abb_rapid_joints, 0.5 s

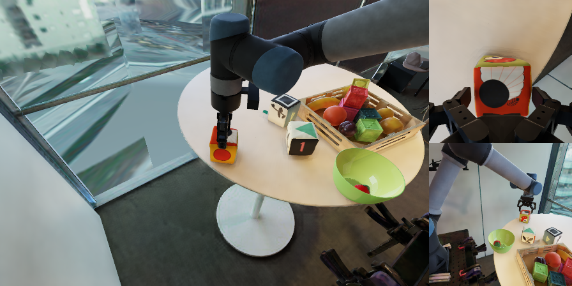R joints -175 -55 85 -120 -90 136, 668 189 83, 0 1 -100, -75 66 1, 85. Camera 320 451 501, 58 -38 -72, -55 -84 0
MoveAbsJ [-175.4,-55.4,85.4,-120.0,-89.7,135.9], vmax, fine, tool0;
g_MoveTo 84.9;

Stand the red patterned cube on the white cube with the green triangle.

MoveAbsJ [-175.4,-54.1,86.4,-122.2,-89.7,136.0], vmax, fine, tool0;
g_MoveTo 85.0;
